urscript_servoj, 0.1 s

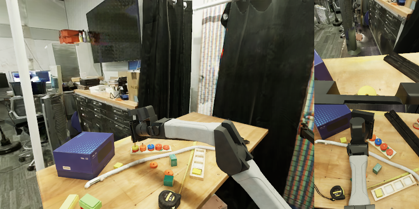R joints 7 135 128 -14 15 5, 664 44 86, 92 -14 -36, -15 -99 0, 32. Camera 66 440 447, 71 -66 -25, -69 -73 -4
servoj([0.1243, 2.3612, 2.2353, -0.2496, 0.2551, 0.0934])
rq_move(144)

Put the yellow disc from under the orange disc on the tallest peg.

servoj([0.1289, 2.3713, 2.2414, -0.2567, 0.2666, 0.1009])
rq_move(182)
